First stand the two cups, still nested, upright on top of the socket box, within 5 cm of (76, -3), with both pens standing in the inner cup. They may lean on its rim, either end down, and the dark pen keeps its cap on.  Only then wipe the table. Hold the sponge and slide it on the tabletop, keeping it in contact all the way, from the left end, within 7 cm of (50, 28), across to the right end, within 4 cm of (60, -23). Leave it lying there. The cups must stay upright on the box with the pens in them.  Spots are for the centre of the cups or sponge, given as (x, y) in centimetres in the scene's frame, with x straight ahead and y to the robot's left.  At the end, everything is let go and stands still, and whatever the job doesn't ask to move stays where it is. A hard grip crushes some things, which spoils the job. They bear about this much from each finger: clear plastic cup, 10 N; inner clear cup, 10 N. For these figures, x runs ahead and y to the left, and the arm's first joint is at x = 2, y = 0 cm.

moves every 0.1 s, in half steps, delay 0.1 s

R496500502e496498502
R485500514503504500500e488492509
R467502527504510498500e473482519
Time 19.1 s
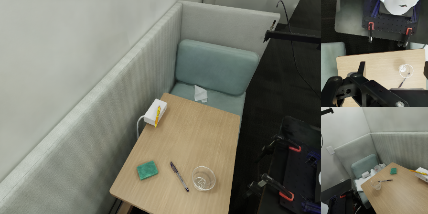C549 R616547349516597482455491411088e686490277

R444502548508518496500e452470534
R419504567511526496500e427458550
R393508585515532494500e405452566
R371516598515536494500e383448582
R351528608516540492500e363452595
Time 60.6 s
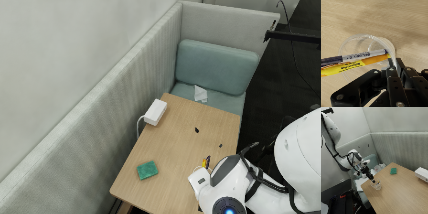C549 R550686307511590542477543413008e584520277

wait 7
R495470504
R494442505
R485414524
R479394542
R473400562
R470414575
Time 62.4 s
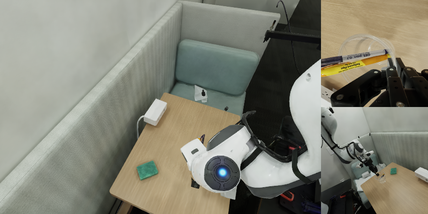C549 R540667323509591541476542412008e591508289

R454474578
R452476577
R450478575
R453482569
R450484573496500495500
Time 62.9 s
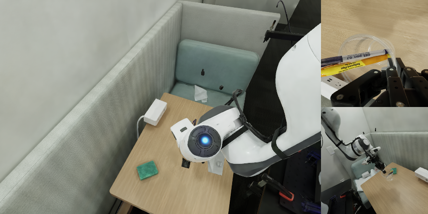C549 R532662339508591541476542412008e590508296

R449488574496500495500
R450494573496500495500
R448498576496500495500
R446504577498498493500
R447508573496498492500
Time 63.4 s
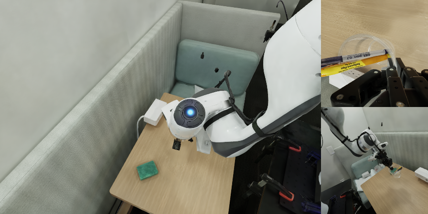C549 R523657354508591540475541412008e589510304

R446512575496500492500
R442514577495500494500
R444516573495500494500
R442518577495500494500
R441522578495500494500
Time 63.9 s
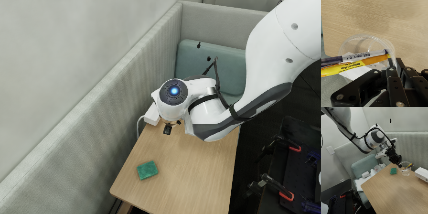C549 R515656369508591540476541412008e586515311

R444524573494500495500
R443526575494500495500
R447526570494500495500
R449524564494500495500
R454524551494500495500
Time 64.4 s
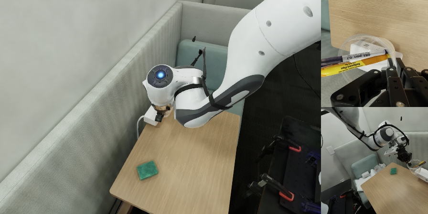C549 R508657382508591540476541412008e584521317

R460524540494500495500
R466524532494500495500
R471522525494500495500
R474522521492500497500
R480520517492500497500
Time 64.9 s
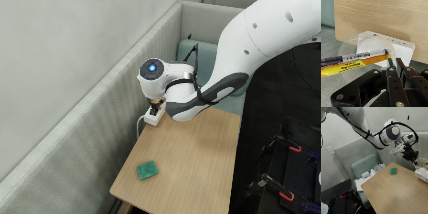C549 R503657389508591540476541412008e582527321

R481520516491500496500
R484520515491500496500
R482520514491500496500
R484520511492500497500
R489520504492500497500
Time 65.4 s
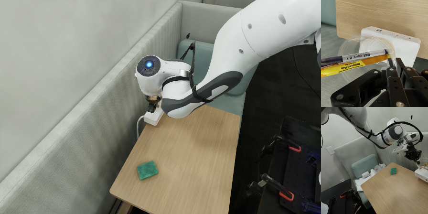C549 R501658392508591540476541412008e582529323

R493520500492500497500
R492520497492500497500
R492518497492500497500
R494518498492500497500
R496516499494500495500
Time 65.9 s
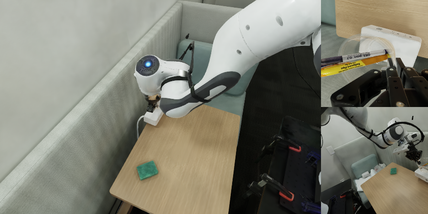C549 R500659392509592539476540411008e581531324

R497510500
R497506500
hold
hold
hold
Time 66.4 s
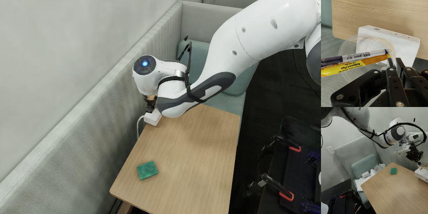C549 R499660392510592537477538411008e581533325

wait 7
R502506501
R503514502
R503512502
R502518504
R502522507
R500522507
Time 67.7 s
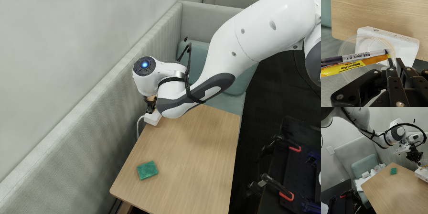C549 R500662392511592537477538410008e581534325

R498524509
R496524512
R493522512
R490518513
R489514512
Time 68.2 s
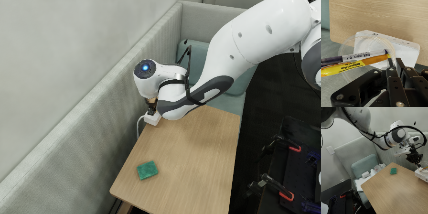C549 R502665392512592536477538410008e580535325

R487510510
R487508510
R488508509
R488508509
R492506507
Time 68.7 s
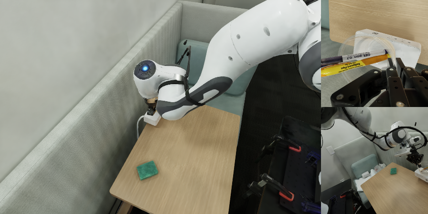C549 R501666393511592537477538410008e580536326

R495504504
hold
hold
hold
hold
R501498498500500500518
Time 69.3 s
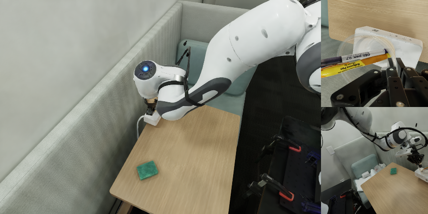C549 R500666394510592537477538410008e580537326

R501498498500500500518
R501498498500500500516
R501498498500500500507
hold
hold
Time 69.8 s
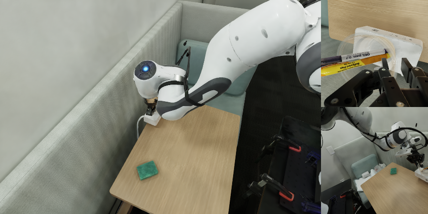C549 R499665393509592537477538410027e580535325

R498474489
R497448478
R494418465
R498396456
R509412439495498496500
R519436429492494494500
R524478412486486492540
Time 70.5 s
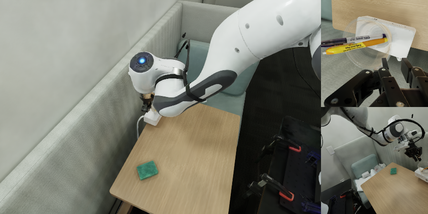C549 R494653388506592538478538410027e581530323

R526508402482480491540
R525518414483480492540
R520524414482478494540
R515524414482474497540
R510528407480472497533
